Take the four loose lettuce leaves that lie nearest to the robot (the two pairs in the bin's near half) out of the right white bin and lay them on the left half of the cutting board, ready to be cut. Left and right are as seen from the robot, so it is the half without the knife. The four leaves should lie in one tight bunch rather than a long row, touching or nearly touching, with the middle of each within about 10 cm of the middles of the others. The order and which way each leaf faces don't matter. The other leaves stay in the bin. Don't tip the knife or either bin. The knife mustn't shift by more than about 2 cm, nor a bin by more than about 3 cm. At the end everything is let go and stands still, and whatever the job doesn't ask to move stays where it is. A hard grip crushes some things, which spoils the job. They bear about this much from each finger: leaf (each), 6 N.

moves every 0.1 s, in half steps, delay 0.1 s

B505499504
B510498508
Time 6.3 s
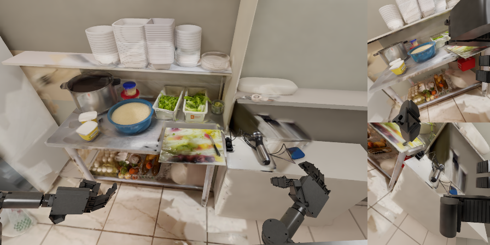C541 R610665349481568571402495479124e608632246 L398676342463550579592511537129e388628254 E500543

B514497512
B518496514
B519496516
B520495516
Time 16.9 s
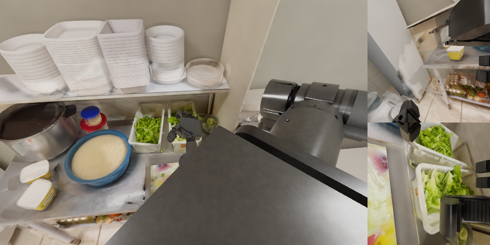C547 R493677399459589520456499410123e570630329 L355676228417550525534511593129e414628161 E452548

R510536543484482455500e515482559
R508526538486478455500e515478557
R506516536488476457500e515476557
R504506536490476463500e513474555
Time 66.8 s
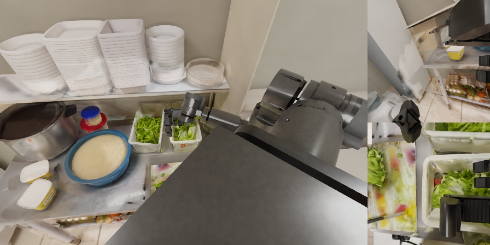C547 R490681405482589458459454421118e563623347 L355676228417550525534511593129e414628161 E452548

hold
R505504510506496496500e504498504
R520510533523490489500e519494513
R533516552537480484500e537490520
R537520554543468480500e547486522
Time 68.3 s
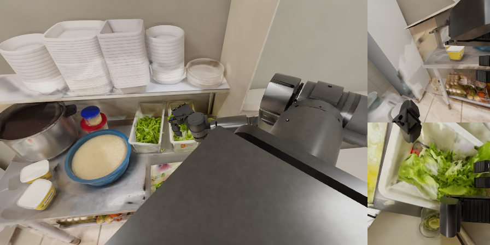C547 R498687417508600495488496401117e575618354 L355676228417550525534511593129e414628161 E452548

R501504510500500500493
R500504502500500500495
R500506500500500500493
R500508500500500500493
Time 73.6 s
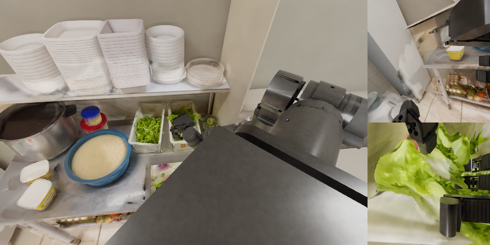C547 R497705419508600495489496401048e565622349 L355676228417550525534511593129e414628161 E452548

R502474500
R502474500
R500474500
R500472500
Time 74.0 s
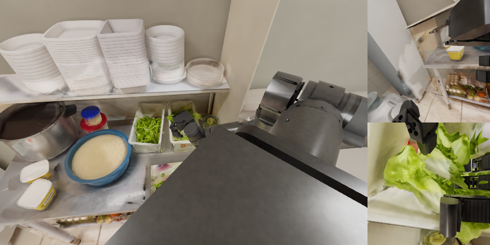C547 R497699419508600495489496401048e569621351 L355676228417550525534511593129e414628161 E452548

R500480500
R502482498
R502476494
R502474494
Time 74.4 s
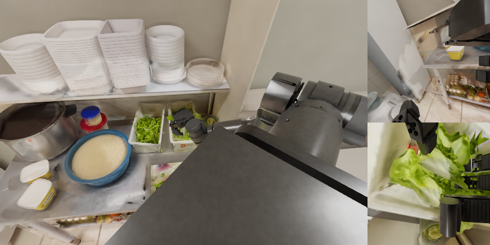C547 R497694418508600495489496401048e572620352 L355676228417550525534511593129e414628161 E452548

R502474494
R500476494
R501478488
R503478484
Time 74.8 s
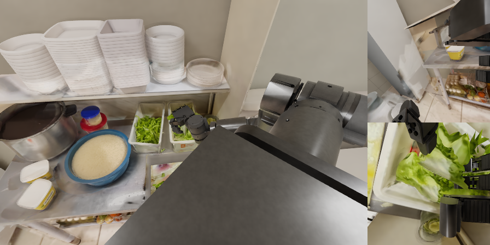C547 R498689417507600495488496401048e576619353 L355676228417550525534511593129e414628161 E452548

R503480482
R503482482
R503486486
R503482488
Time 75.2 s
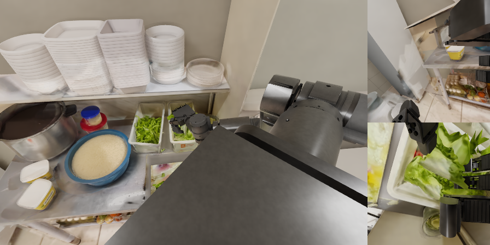C547 R498685413507600495488496401048e578619353 L355676228417550525534511593129e414628161 E452548

R503476490
R503474490
R500484494
R500496498
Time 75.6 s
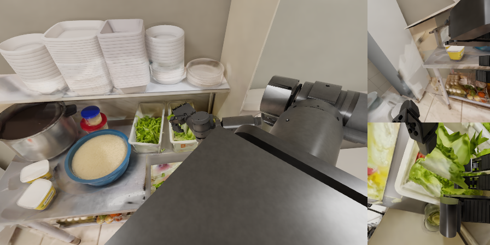C547 R498680411507600495488496401048e580618353 L355676228417550525534511593129e414628161 E452548

hold
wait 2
R497500488e498500500
R488498451494500500500e498502498
R483496405486498501500e498504496
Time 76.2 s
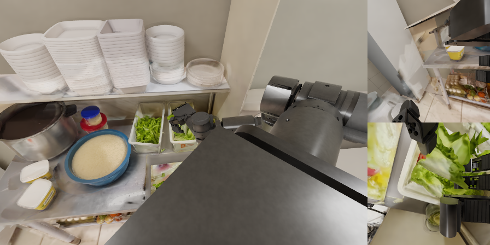C547 R498680407508600494488495401048e580618353 L355676228417550525534511593129e414628161 E452548

R487496371480498501500e498506494
R500498348476496499500e498508492
R514496343472496497500e498508492
R527494355472498493500e498508492
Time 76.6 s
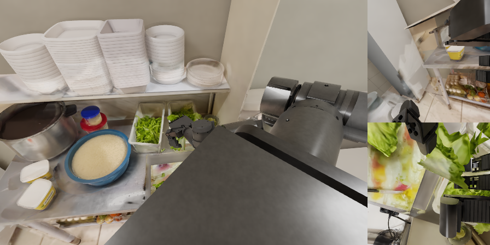C547 R497679375509597476491477403048e580620352 L355676228417550525534511593129e414628161 E452548

R530494385476498493500e496506492
R520496429484498495500e500504494
R509498474494500498500e500502498
R502500496
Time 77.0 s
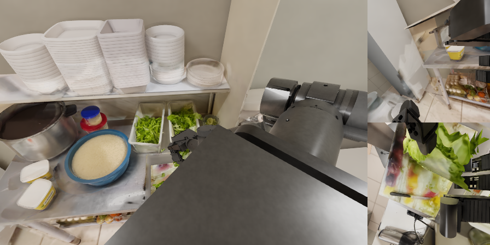C547 R502678359513593465490466406048e579621350 L355676228417550525534511593129e414628161 E452548

hold
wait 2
R496508502e498504494
R486528503502502502500e497512478
R476556501504502504500e494524458
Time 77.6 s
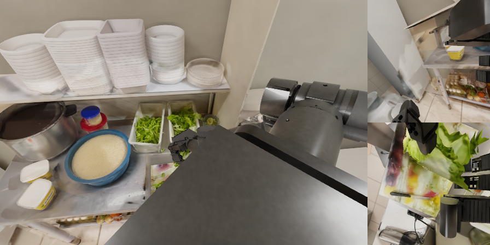C547 R501681360512593466490467406048e579622347 L355676228417550525534511593129e414628161 E452548

R476578497504502504500e493528442
R483594489e491530431
R493602478500500498500e490528429
R504598468496498496500e489522433
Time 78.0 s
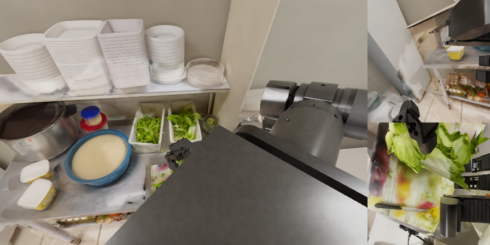C547 R497700358510594468489469406048e578627336 L355676228417550525534511593129e414628161 E452548

R508578466494496496500e493514448
R507550474e494508466
R503518490e497504486
hold
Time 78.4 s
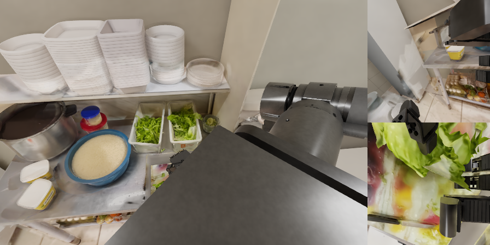C547 R498711353513593466490467406048e577630328 L355676228417550525534511593129e414628161 E452548

hold
hold
hold
R500498502500500500521
R500498502500500500521
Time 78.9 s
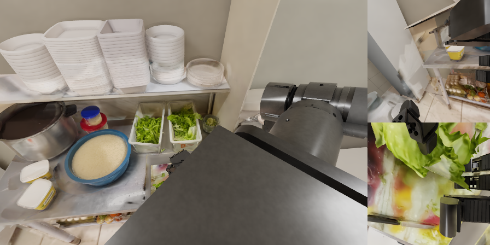C547 R498711353513593466490467406057e577630327 L355676228417550525534511593129e414628161 E452548

R500494504500500500508
R500490506
R500484504
R500478502
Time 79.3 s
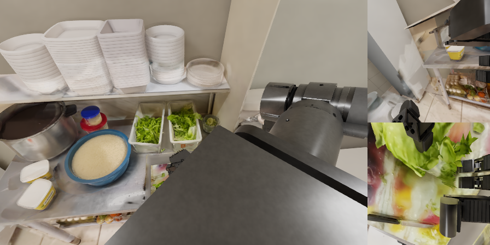C547 R498709354512593466491467406063e577630328 L355676228417550525534511593129e414628161 E452548

R500474502
R500474502
R500472500
R500472500
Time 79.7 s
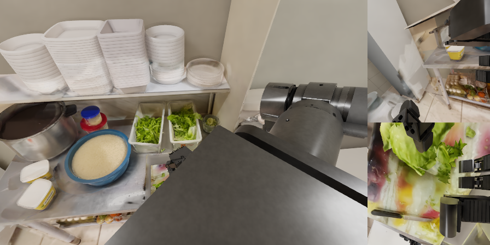C547 R498703354512593466490467406063e578629329 L355676228417550525534511593129e414628161 E452548

R500474500
R502474502502502500500
R502472504
R502472504504502500500
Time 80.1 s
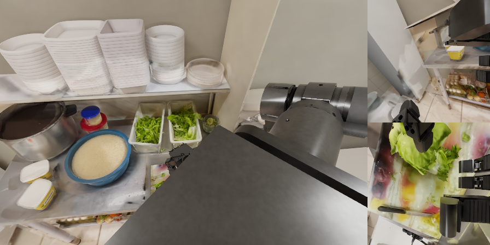C547 R498698355512593466490467406063e579629329 L355676228417550525534511593129e414628161 E452548

R504472504
R504474502502502500500
R504474504504502500500
R504472504506504500500
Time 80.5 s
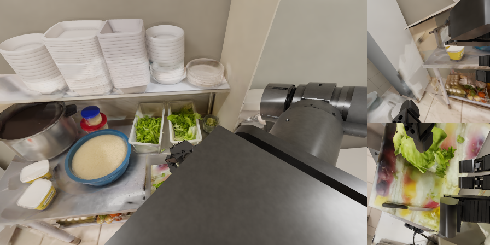C547 R499692355512594469488470405063e580629329 L355676228417550525534511593129e414628161 E452548

R504472504506504500500
R506474506504504500500
R504474506504502500500
R502472504
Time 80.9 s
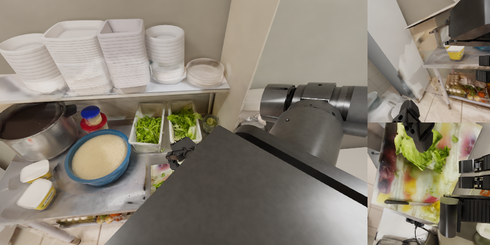C547 R500686357511595472486474405063e581629328 L355676228417550525534511593129e414628161 E452548

R502472502502502500500
R502472502
R502474500
R500472500
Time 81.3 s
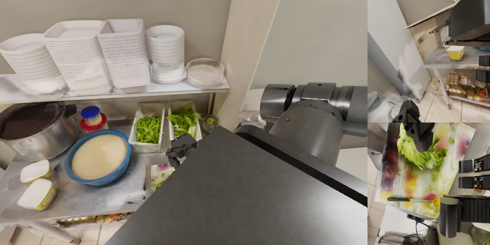C547 R500680357511596473485475404063e580629328 L355676228417550525534511593129e414628161 E452548

R500484502
hold
hold
hold
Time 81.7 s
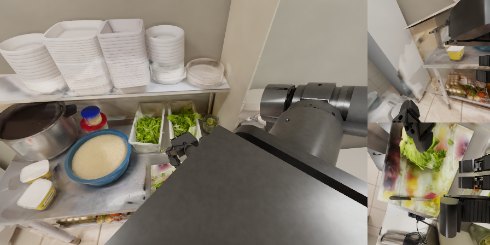C547 R500678357511596473485474404063e581629330 L355676228417550525534511593129e414628161 E452548

R503504518502500498500e500498506
R509516565508500496500e507492522
R516524619510502497500e516482545
R528518654510504497500e519474555
R536506666510506499500e521470555
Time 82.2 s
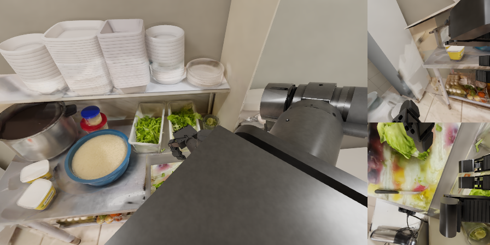C547 R504682379513597479483481403064e583626336 L355676228417550525534511593129e414628161 E452548

R533496640506508502500e518474545
R523492591504506504500e513482529
R508496536e505492510
R502498506
